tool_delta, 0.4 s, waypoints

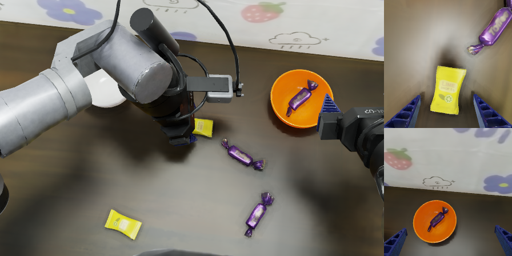R 254 650 280, -3 59 81, 100 1 3, 103. L 3 850 315, 38 93 1, 4 0 -100, 64. Camera 880, 0 94 34, 100 0 0

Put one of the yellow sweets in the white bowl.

L499500516500500500501
